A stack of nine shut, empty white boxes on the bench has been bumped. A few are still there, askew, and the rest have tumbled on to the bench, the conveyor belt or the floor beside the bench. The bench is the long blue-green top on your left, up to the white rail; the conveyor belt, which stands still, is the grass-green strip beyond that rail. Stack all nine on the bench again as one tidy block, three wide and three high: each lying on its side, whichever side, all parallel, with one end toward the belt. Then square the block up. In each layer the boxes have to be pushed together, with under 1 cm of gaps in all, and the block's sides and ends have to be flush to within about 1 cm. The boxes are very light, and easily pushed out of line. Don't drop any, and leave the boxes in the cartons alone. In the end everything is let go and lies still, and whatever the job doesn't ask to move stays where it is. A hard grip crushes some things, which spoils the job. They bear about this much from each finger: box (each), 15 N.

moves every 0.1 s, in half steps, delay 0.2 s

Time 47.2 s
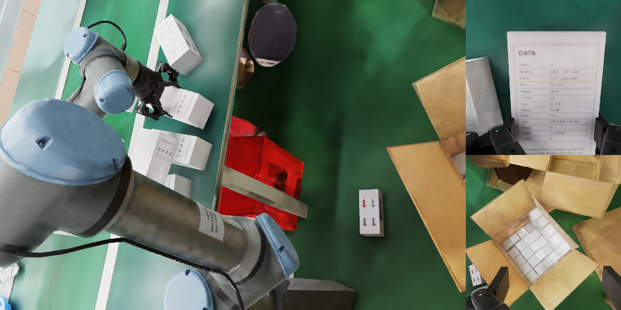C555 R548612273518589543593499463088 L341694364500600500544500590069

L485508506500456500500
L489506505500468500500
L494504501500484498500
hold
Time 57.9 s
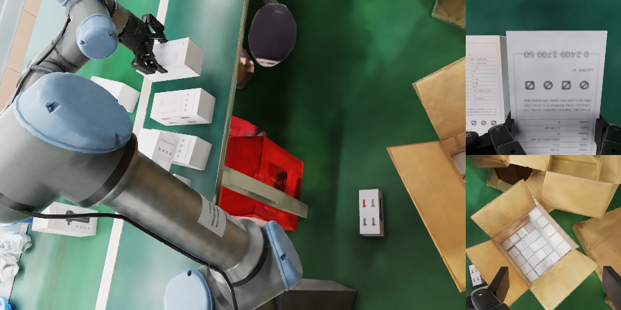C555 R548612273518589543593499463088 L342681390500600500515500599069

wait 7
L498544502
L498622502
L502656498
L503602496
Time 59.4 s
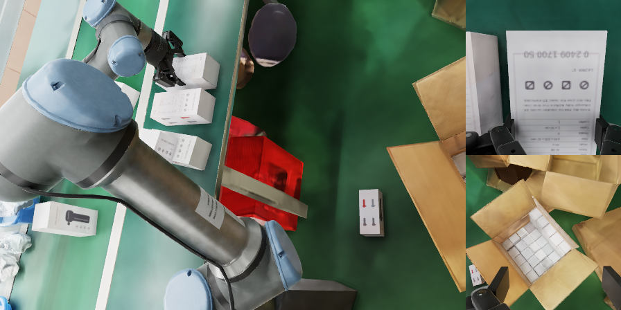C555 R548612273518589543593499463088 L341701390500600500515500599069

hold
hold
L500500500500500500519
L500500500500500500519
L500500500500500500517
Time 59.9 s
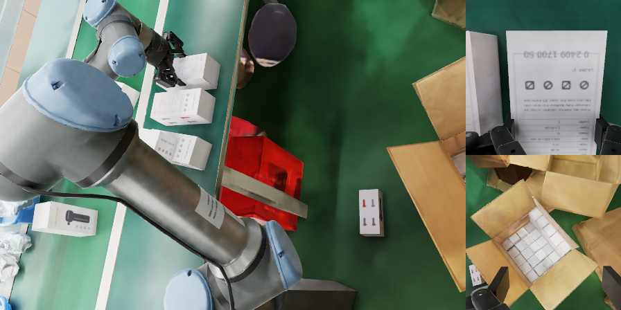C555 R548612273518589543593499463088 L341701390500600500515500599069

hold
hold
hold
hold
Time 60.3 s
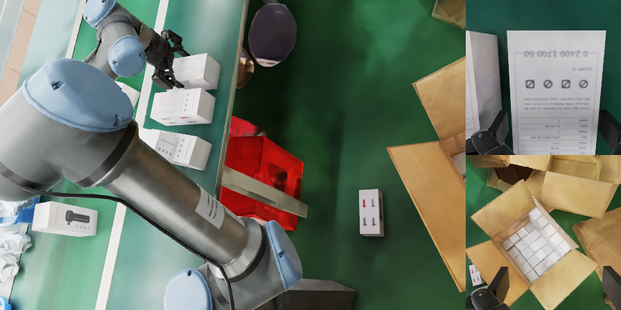C555 R548612273518589543593499463088 L342701390500600500515500599087

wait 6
L500476500
L500450500
L500420500500490500500
L500408500500482500500
L500438500500484500500
L500472500502494502500
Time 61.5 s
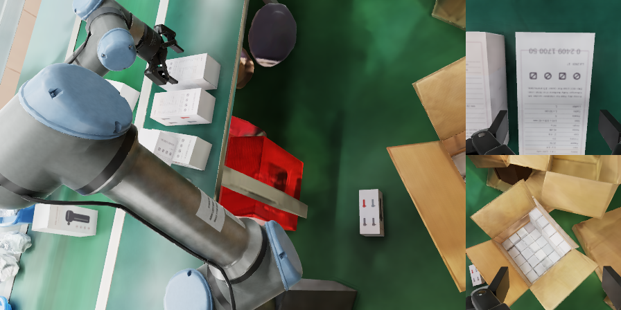C555 R548612273518589543593499463088 L342692390500600499512501599087

hold
hold
hold
hold
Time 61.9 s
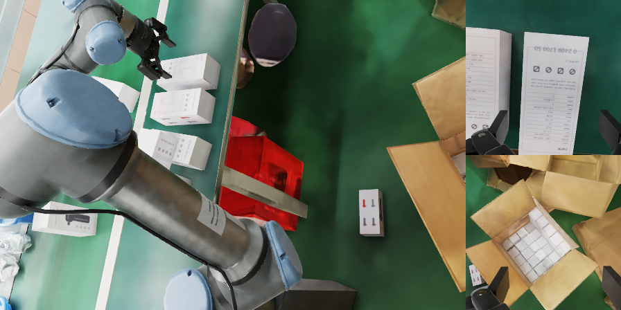C555 R548612273518589543593499463088 L342686390500600500507500600087

L495494491500494500500
L480482464500480500500
L459466426500460500500
L444454388500442500500
L441448358500426498500
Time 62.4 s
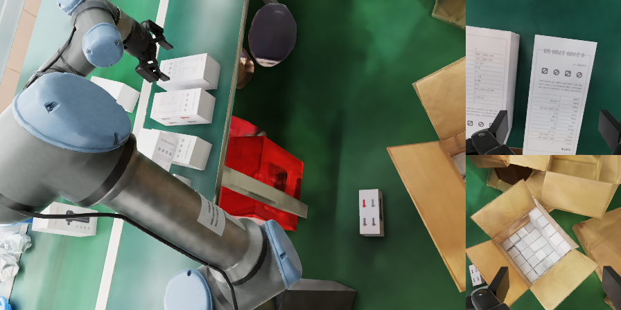C555 R548612273518589543593499463088 L340684386499600500499500600087

L446448337500416498500
L459454328500408500500
L473464328500408500500
L486478336500410500500
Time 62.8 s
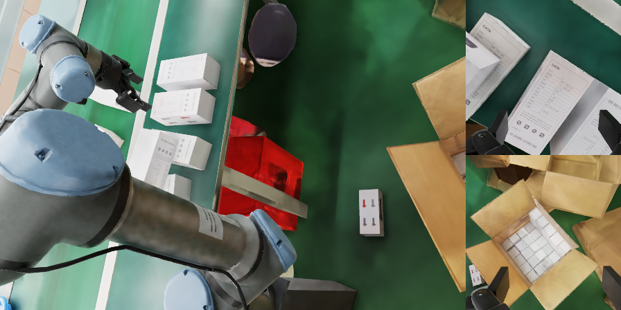C555 R548612273518589543593499463088 L330675360500600500454500589087

L498488353500418500500
L510498378500430500500
L511502408500446500500
L507504443500466500500
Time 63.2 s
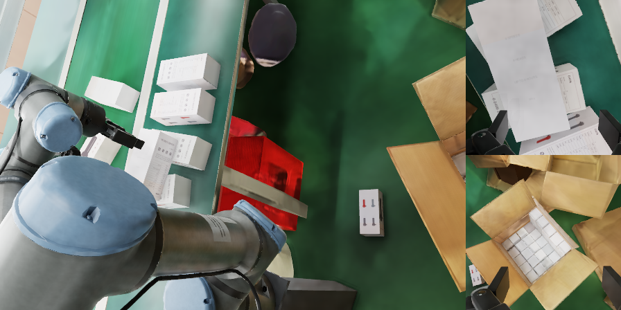C555 R548612273518589543593499463088 L328671331500600500414500551087

L503502475500484500500
L501500494
hold
hold
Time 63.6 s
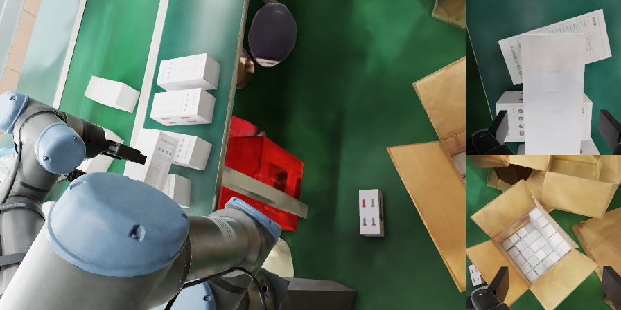C555 R548612273518589543593499463088 L329671321500600500405500532087

hold
L498526502
L496570502
L496588502
L500556500
L500518500
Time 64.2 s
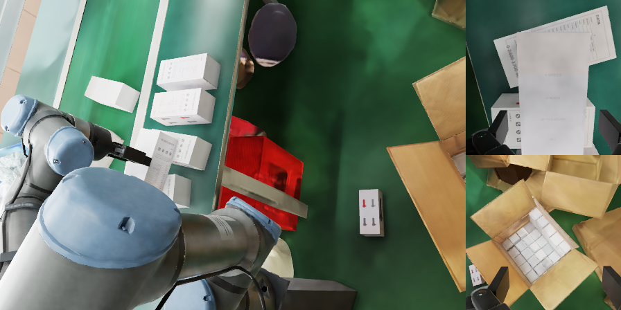C555 R548612273518589543593499463088 L329676321500600500405500532087

hold
hold
hold
L500502500500500500480
L500500500500500500480
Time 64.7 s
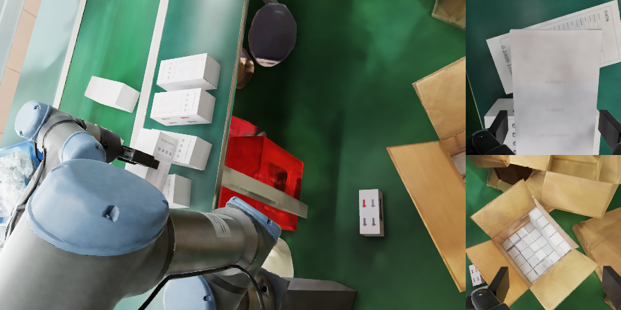C555 R548612273518589543593499463088 L329683322500600500405500532087

L500500500500500500482
hold
hold
hold
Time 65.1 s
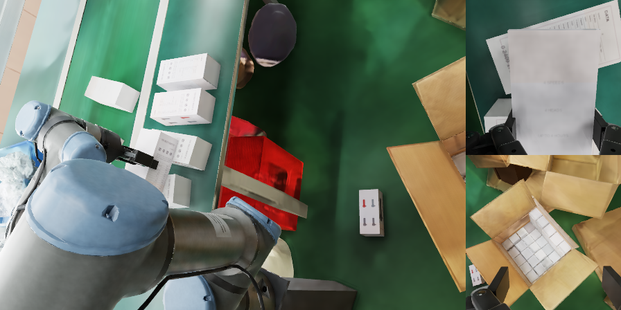C555 R548612273518589543593499463088 L329683321500600500405500532068

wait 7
L500488500
L500476500
L498462500
L498456500
L498470500
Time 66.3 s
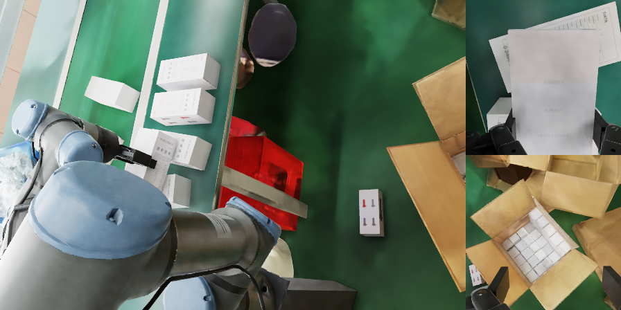C555 R548612273518589543593499463088 L329681321500600500405500532068

L500486500
hold
hold
hold
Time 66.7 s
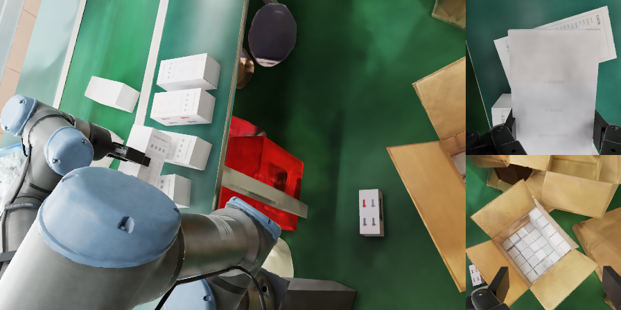C555 R548612273518589543593499463088 L329676322500600500405500532068

hold
L495496511500504500500
L487486542500518500500
L478474587500542500500
L476468636500564500500
L481472676500580500500
L495480708500590500500
L517496730500596498500
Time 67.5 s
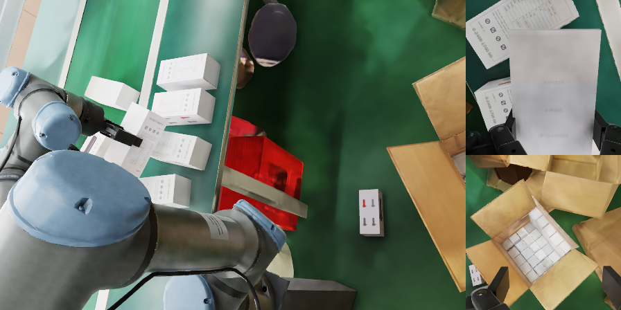C555 R548612273518589543593499463088 L325671339500600500418500558068

L545512738500598498500
L568530732500596498500
L586540709500588500500
L590546679500576500500
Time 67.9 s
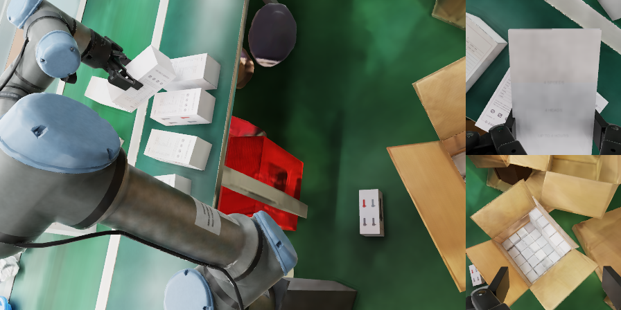C555 R548612273518589543593499463088 L329671381500600500466500594068

L580542633500558500500
L554530580500536500500
L526514535500516500500
L507506509
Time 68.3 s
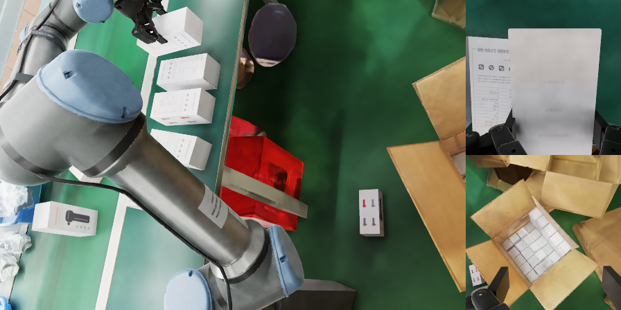C555 R548612273518589543593499463088 L344678412500600500511500599068

hold
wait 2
L500544502
L500624502
L502654498
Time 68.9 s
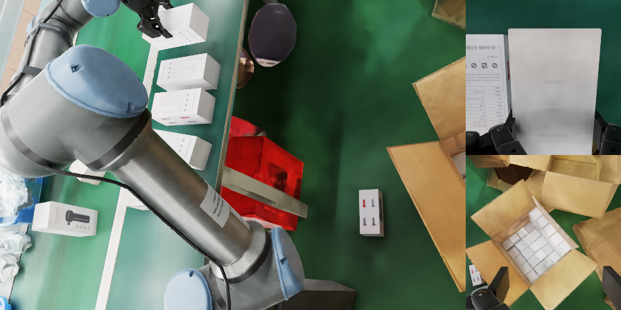C555 R548612273518589543593499463088 L345680414500600500515500599068

L502600498
L502528498
hold
hold
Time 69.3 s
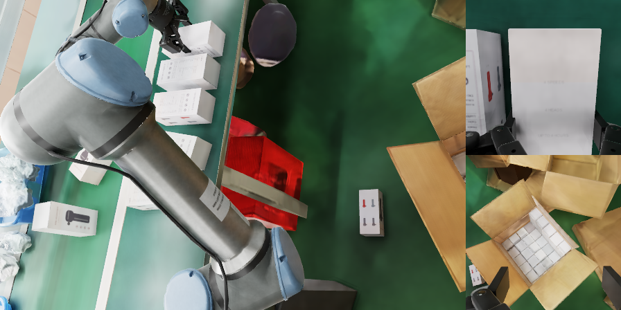C555 R548612273518589543593499463088 L346700414500600500515500599068

hold
L500500500500500500520
L500500500500500500520
L500500500500500500518
L500500500500500500505
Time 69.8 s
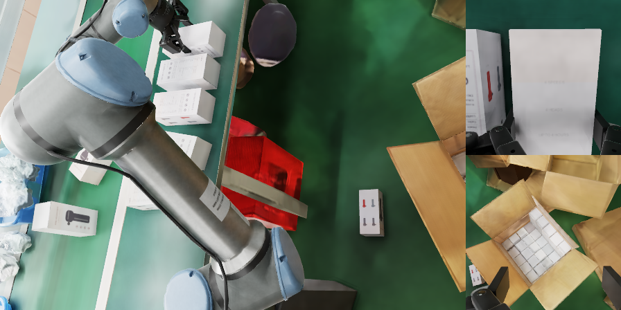C555 R548612273518589543593499463088 L346700414500600500515500599076

hold
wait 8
L500476500
L500452500
L499420490
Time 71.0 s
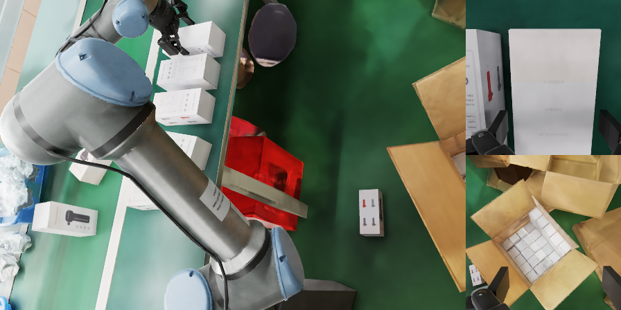C555 R548612273518589543593499463088 L346699414501600500515500599087

L495406478
L496434480
L495472493
hold
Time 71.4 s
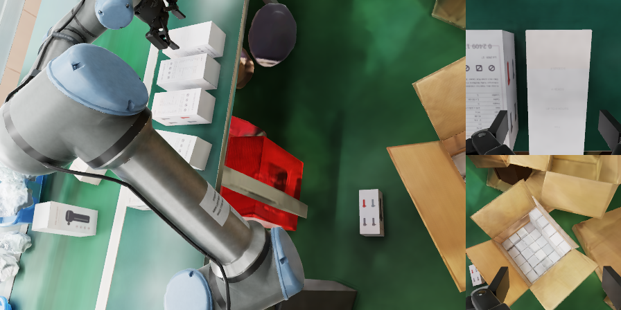C555 R548612273518589543593499463088 L346686412501600500515500599087

hold
L488500483498502500500
L464498438496504497500
L437496375493508493500
L424496316492510487500
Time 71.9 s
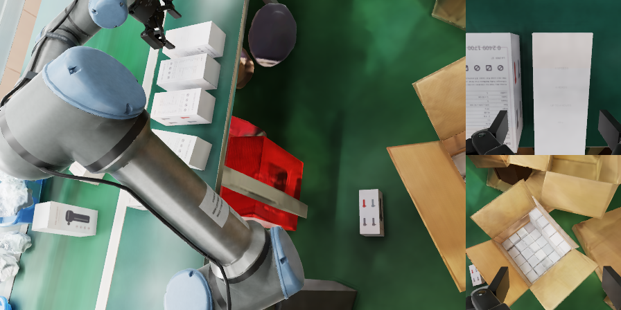C555 R548612273518589543593499463088 L344685409501600499516501599087

L431502277494514485500
L453510260496514482500
L482518266498514482500
L505524294500512482500
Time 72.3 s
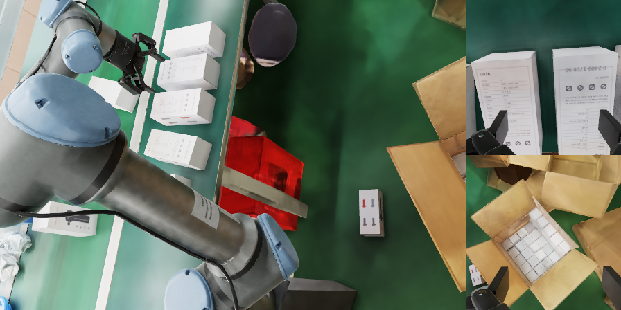C555 R548612273518589543593499463088 L332685375509599494523503597087

L519524339502510484500
L518516399503506490500
L511506456
L503502492
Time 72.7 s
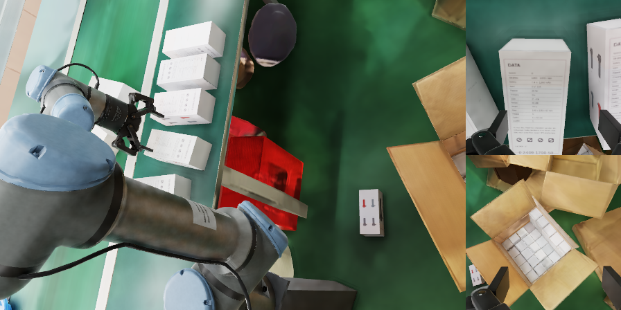C555 R548612273518589543593499463088 L333689340519598493531501595087

hold
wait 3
L504524500
L514566496
L521582491
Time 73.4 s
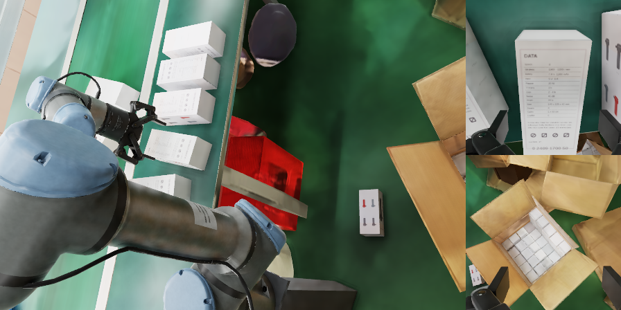C555 R548612273518589543593499463088 L333690336520598494531500595087

L515554494
L506516497
hold
hold
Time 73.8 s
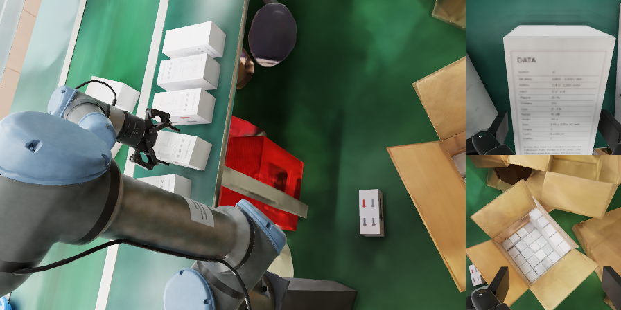C555 R548612273518589543593499463088 L336701335520598494531500595087

hold
L500500500500500500481
L500500500500500500481
L500500500500500500483
hold
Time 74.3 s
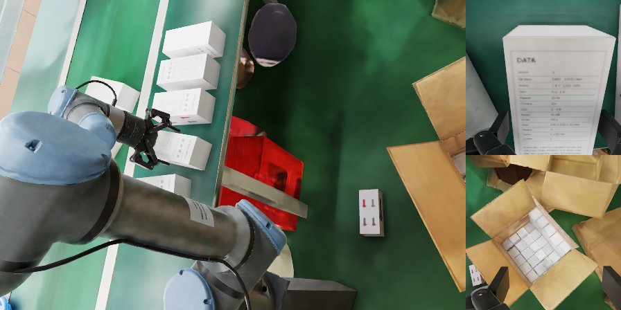C555 R548612273518589543593499463088 L336701335520598494531500595078

hold
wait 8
L500474500
L500448500500502500500
L501418522
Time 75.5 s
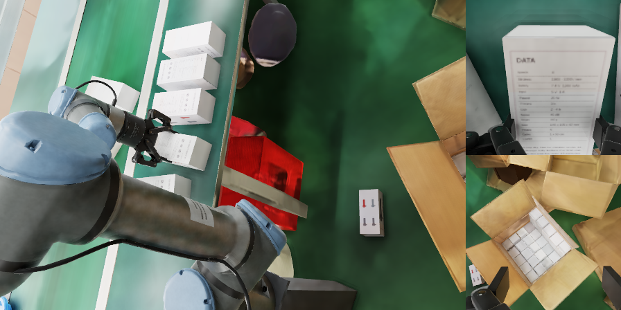C555 R548612273518589543593499463088 L336701335520598494531500595069

L503410544
L506404568
L507406576
L504442552
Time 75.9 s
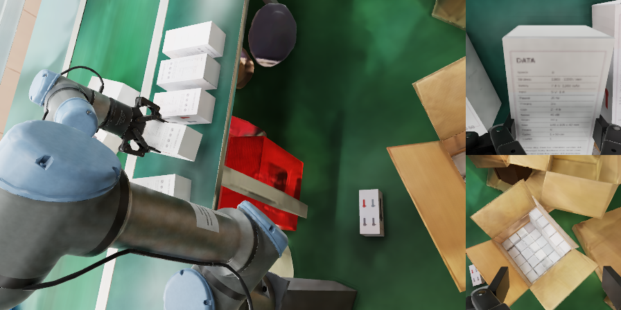C555 R548612273518589543593499463088 L337687340520598493532500595069

L502476520
L500500498
hold
hold
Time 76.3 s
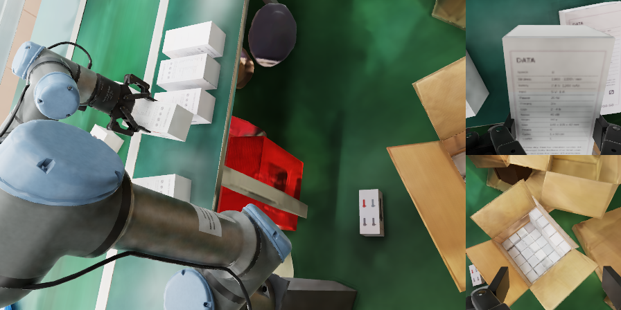C555 R548612273518589543593499463088 L338677348520598493532500595069

hold
L497498525500496500500
L496494587500490500500
L503492663500482500500
L519498709500476500500
L534508701500476498500
L533514643500482498500
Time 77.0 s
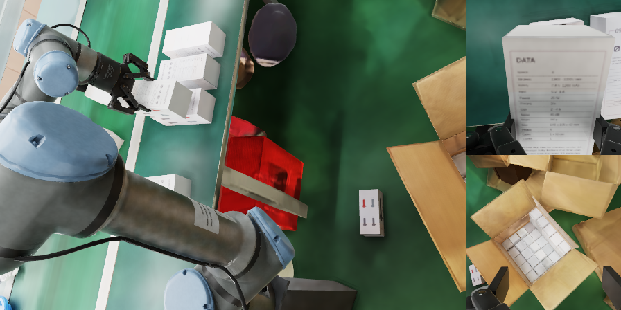C555 R548612273518589543593499463088 L337676367520598495525500597069

L520510566498492498500
L506504517
hold
hold
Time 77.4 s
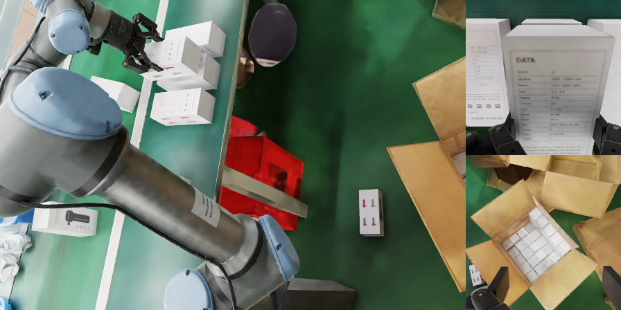C555 R548612273518589543593499463088 L342678390522598497515500599069

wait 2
L500512500
L500532500
L500540500
L502528500
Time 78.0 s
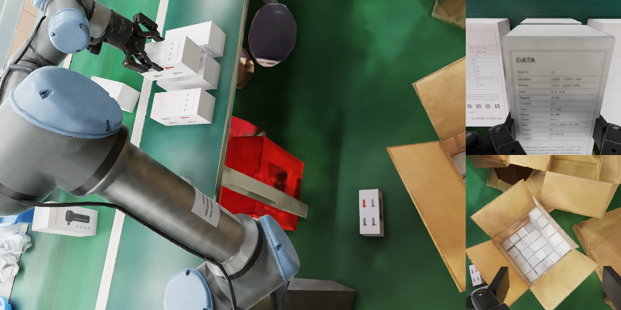C555 R548612273518589543593499463088 L342679390521598496515500599069

L502510500
hold
hold
hold
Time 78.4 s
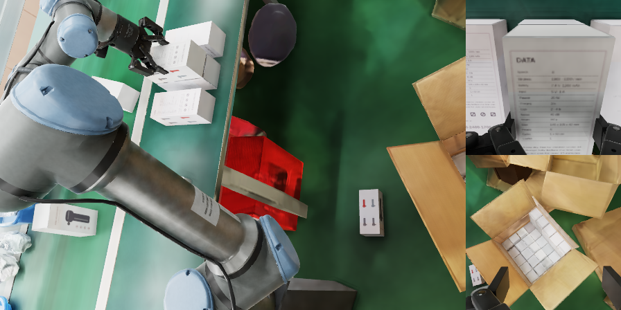C555 R548612273518589543593499463088 L342683390521598496515500599069

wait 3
L500500500500500500519
L500500500500500500519
L500500500500500500517
hold
hold
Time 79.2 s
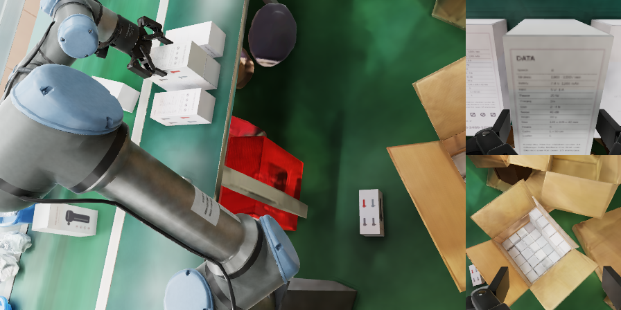C555 R548612273518589543593499463088 L342683390521598496515500599085

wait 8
L500476500
L500452500
L498418500503502506500
L496404500506504513500
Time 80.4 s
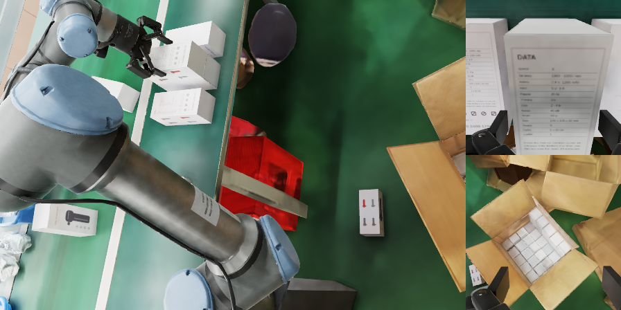C555 R548612273518589543593499463088 L342681390522598496515501599087

L496398500509510525500
L496402500510512531500
L498438502507508523500
L500472502503502510500
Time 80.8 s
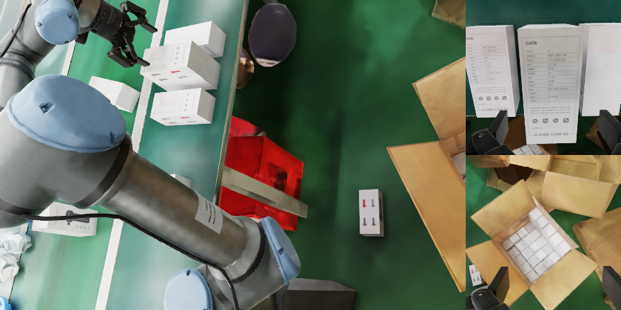C555 R548612273518589543593499463088 L342665390512599499519499598087

L500496502
L500496500
L500496500
L500496500
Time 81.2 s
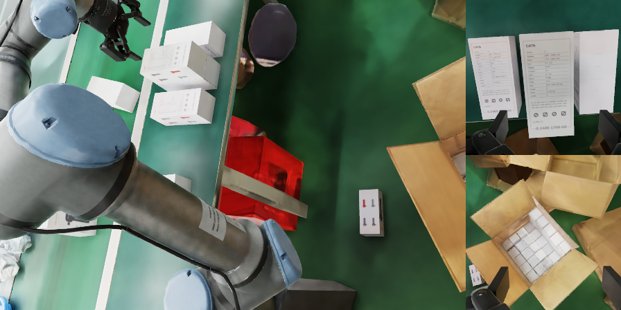C555 R548612273518589543593499463088 L342660390504600501521499598087

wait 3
L492502503502502502500
L473514509504504503500
L446528517507506509500
L418546522508506515500
L396556525511508521500
L378564523513510525500
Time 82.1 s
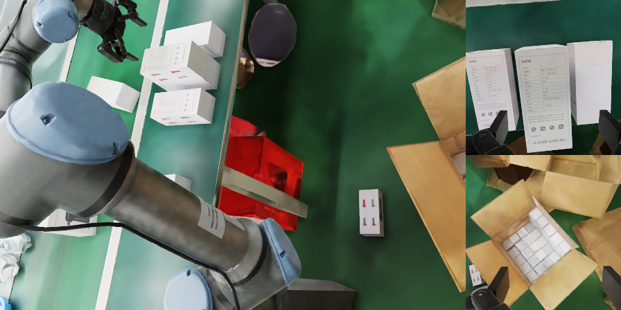C555 R548612273518589543593499463088 L337661392502600504523496597087

L365566518514512529500
L358566511512512533500
L357564501508510533500
L362560490506510534500
